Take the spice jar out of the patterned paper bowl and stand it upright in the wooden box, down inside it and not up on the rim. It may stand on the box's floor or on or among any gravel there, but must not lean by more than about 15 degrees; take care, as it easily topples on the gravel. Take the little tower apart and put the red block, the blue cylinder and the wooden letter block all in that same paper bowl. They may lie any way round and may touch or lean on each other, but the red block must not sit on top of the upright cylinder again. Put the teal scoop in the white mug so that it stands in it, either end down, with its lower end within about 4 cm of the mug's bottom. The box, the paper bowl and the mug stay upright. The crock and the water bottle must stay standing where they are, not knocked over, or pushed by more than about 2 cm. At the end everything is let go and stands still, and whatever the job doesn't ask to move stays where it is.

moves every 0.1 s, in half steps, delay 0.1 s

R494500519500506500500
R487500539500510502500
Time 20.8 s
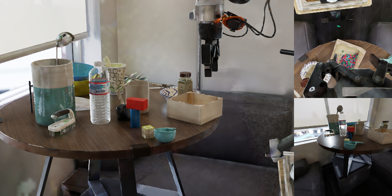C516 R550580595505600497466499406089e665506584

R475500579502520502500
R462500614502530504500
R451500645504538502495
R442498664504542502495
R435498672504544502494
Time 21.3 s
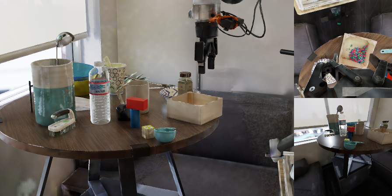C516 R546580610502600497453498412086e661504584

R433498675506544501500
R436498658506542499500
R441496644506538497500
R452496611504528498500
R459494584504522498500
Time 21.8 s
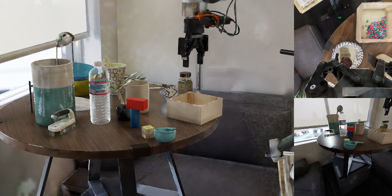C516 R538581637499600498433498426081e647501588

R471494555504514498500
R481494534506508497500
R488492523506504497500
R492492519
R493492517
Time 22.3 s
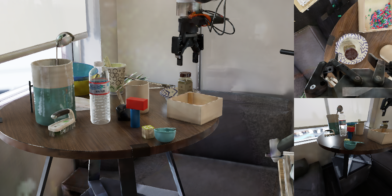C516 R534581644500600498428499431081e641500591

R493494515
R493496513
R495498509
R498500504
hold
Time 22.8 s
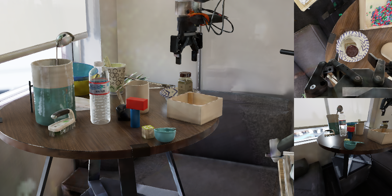C516 R533580646500600500427500431081e640500591

hold
R504500498
R504498498
R504498498
R504498498
R504498498
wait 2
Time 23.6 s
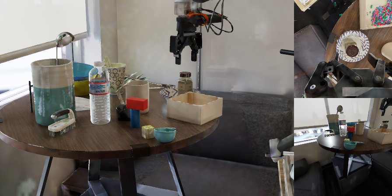C516 R533580646501600500427501431081e639500592

hold
R496520500500492502500
R490542501500486502500
R490568501500484502500
R488590501500482502500
R492588501500486502500
R496580498500490502500
R498564498500492504500
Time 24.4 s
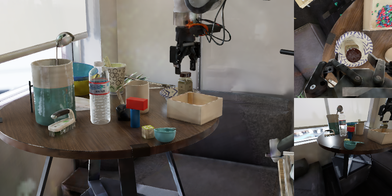C516 R533590646502600500431501428082e637499593

R500552498500494504500
R500536498500494504500
R500524498500494504500
R498516500500494504500
R498514500500494504500
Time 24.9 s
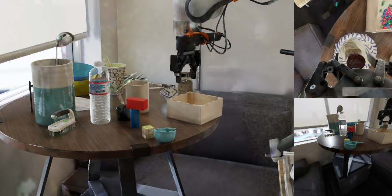C516 R533597645502600500432501427082e636499593

R496512500501494506460
R496512500501494506460
R498510500500496504460
R500506500500498502460
R502500500500498502460
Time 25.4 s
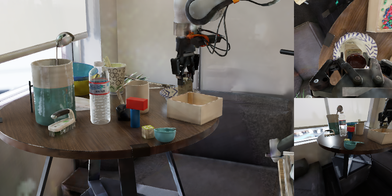C516 R533598646501600500433501426053e636499593

R502498500500500502460
R502498500500500502460
R502498498500500502460
R502498498500500500460
hold
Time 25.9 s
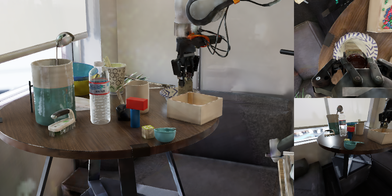C516 R533599646500600500434500425044e637499593

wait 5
R504478498
R508458495
R509420487
R506386481
R507380441500498500490
R507390401
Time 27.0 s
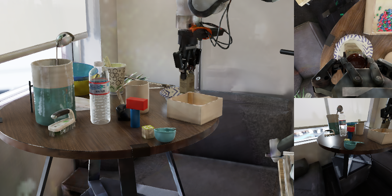C516 R534589644500600500434500425044e641500591

R510422361
R510446337
R513472328
R517492328498504500490
R518508346
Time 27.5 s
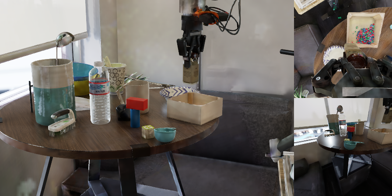C516 R536576619500600502437501422044e651501586

R520516362496506500490
R519516396496506500490
R513514425496506500490
R506508455496508500490
R500504474496508500490
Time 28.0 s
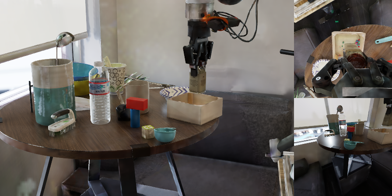C516 R539579598500600502438502422044e658503583

R496502482496508500490
R495500484496506500490
R493498485496506500490
R493498485496506502490
R493498489496506502490
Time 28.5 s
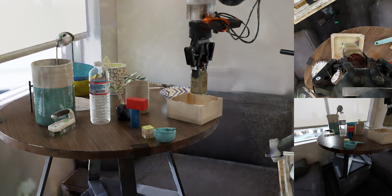C516 R540579596500600501437501423044e659504582

R493498495
R494498501
R496498504
R496498504
hold
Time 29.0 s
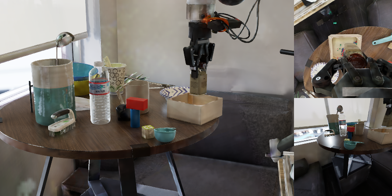C516 R539579595500600500435500424044e659504582

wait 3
R498516500500496500490
R496536498500494498490
R502556500500494498490
R508570499500494498490
R514572499500494498490
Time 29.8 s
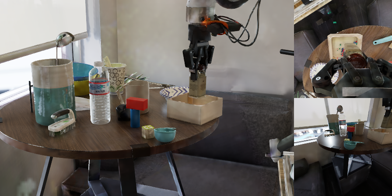C516 R539583595499600501435500424044e659504581

R520568498500494498490
R520562498500494498490
R520556496
R516548497
R514544497
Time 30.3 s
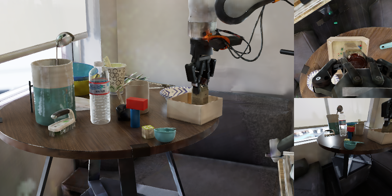C516 R541593596500600501435501424044e659504581

R512530495498494502490
R512520495498494500490
R510512495498494500490
R508508495
R508506495
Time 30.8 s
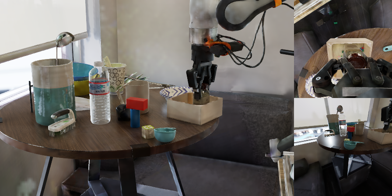C516 R542597596500600501435501424044e659504581

R508506495
R508506495498496502532
R506502495500496502532
R504500498500498500532
R502500500500500500524
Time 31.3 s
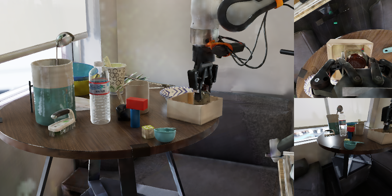C516 R543597595500600501437500423057e660504581

R502502502500500498514
R502504502
R500504502
hold
hold
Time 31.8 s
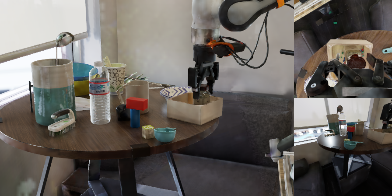C516 R543597595499600500437500422077e661504581

hold
R502482500
R504460500
R500432496500502498500
R493408493500504500500
R465394469500512500495
R441388447502522500495
R402428416502532498493
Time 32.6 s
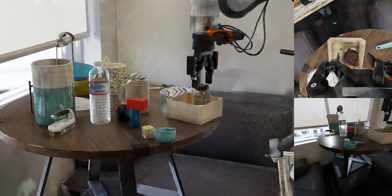C516 R541586593498600500436499423073e660504581

R372472391500536496500
R357524378497538492493
R349556379495538492500
R349574385495538492493
R352580391497536494500
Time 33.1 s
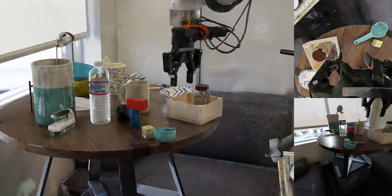C516 R522584574498600501422499437064e643501583

R367572407500534496495
R380564416500530498500
R408544438500524500500
R430530454500518500500
R453510472502512500500
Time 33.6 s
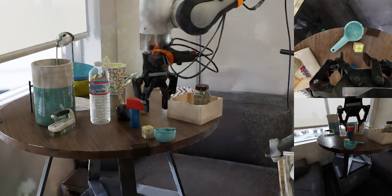C516 R504598558501600499413500451058e618501587

R468498483502508502500
R479492488502506502500
R485490491502506502500
R487490493504504502500
R489492493
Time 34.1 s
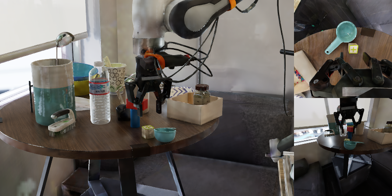C516 R500599556501600499411500454058e612503588

R491494495
R496498498
hold
R500500504
R502500504
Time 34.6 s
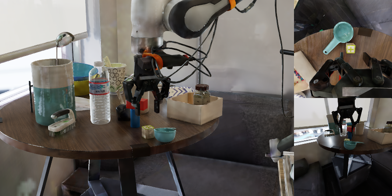C516 R499598555500600500411500455058e611503588

R502498504
hold
hold
hold
hold
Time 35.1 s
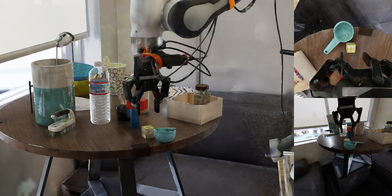C516 R499598556501600500411501455058e610503588

R498516498
R492534499
R492552499
R492566499
R496566496
R500560496
R502550498
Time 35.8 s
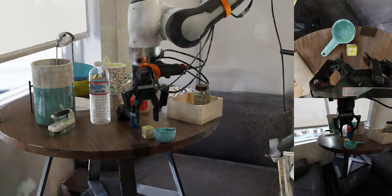C516 R498606556502600501411502455058e607504589

R502542498
R504530498
R504520500
R502512498
R500508498
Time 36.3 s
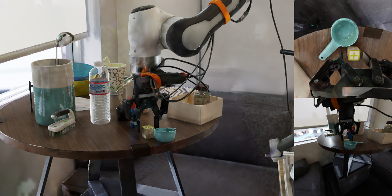C516 R499611556503600500411503455058e605505590

R500508498499502506460
R500506498499502506460
R502506500500502504460
R504502502500500502460
R504498502500500502466
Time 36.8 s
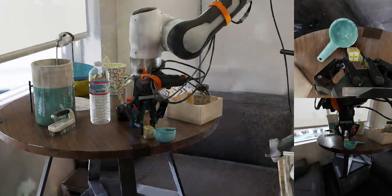C516 R498612555501600500411501455032e605505590

R504496502500500502471
R504496502500500500471
R504496502500500500471
hold
hold
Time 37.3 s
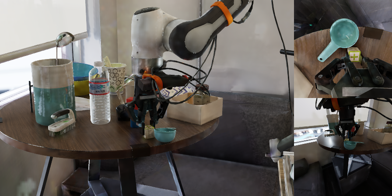C516 R499612555500600500411500455030e607505589

hold
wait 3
R506480501
R511460507
R516420519
R521388530
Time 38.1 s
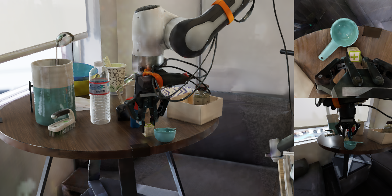C516 R499610556499600500410499456030e609504589

R524358546
R525342556
R534360585
R540384611
R546430636
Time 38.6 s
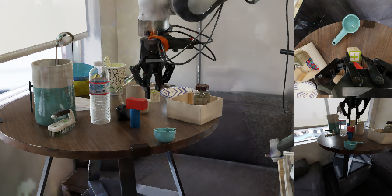C516 R503585566498600501410499456030e621501587

R550466650
R556502656
R562526655
R566540653
R564546651
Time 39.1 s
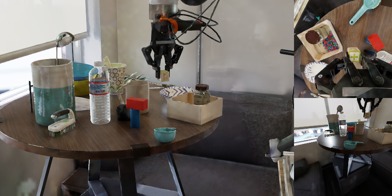C516 R512580595500600500410500457030e631500587

R562550651
R560552651
R560554651
R560556651
R554552638504496502490
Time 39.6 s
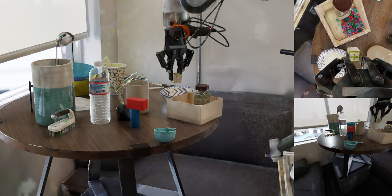C516 R523588624500600498410499457030e636500589

R549550626506494499490
R539540595508494499490
R530532570508494497490
R516522543508494497490
R506514528506494497490
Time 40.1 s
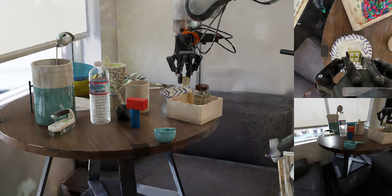C516 R531596642499600498410498457030e637499590

R502508522506494497490
R502506520506494497490
R502506520506494497490
R502506520506496497490
R501506516506496497490
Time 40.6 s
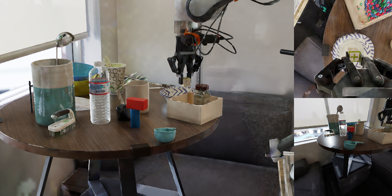C516 R532596643499600498410498456030e637499590

R499506512
R497504506
R496504500
R496502498
R496500498
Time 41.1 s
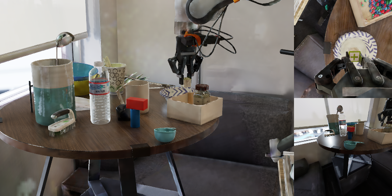C516 R532597645500600500411500455030e636499591

hold
R498496502
R498496502
R498496502
R498496500
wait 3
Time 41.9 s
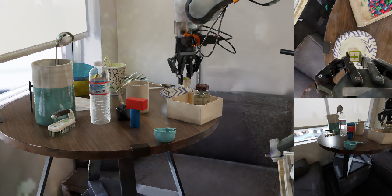C516 R532597645499600501411500455030e635499591

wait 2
R498518500
R496534500
R496550500
R496562500
R502562498
R504556498
R508548495
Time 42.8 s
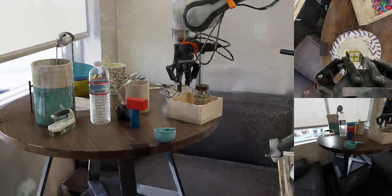C516 R531605645500600500411500455030e632500593

R508542495
R510528495
R510518495
R508510495
R508506495
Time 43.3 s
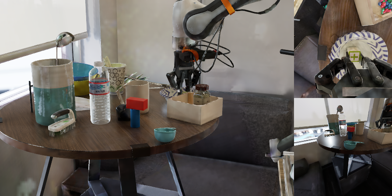C516 R531611645501600500411500455030e630500594

R508504495
R508504495
R508502495502502502514
R508500495502502500512
R508500495500502500512
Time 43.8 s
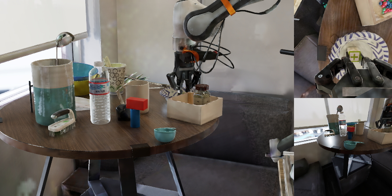C516 R532611645500600500411500455033e630500594

R504498498500502500505
R502496498
R500494500
R498496500
hold
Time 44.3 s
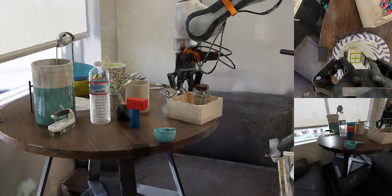C516 R533611645500600501410500455041e631500593

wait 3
R502478498
R506458495
R499418486
R492386475
R466382439498526500509
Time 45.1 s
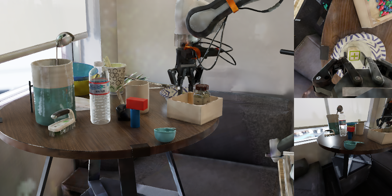C516 R533606644500600501410500456041e633499592

R443394405498552500509
R422416372496570498514
R411432353494578499507
R404446348492582499513
R400454348490584499508
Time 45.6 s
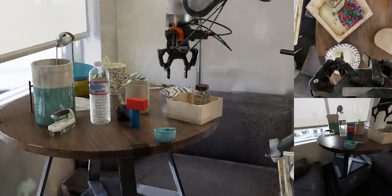C516 R523588626499600504401499489058e636500587

R396466349488584499514
R392474349488584497508
R388486347488562497514
R386494346488540495508
R395506361489520493512
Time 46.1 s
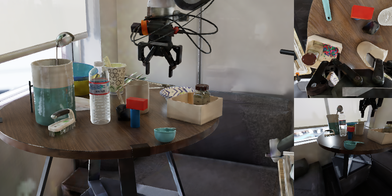C516 R506581598497600504407496536078e628500587

R403512378491510493505
R424514412493504493506
R440514437493502493500
R461508465495500494500
R474504482495500494500
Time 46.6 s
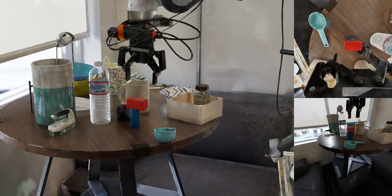C516 R493583578498600502409497542088e614502590

R483500491497500494500
R488498495
R490500495
R491500495
R491502495
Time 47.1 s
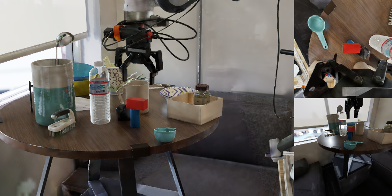C516 R492583577499600501410498543088e611503591

R492502497
R496502498
hold
hold
hold
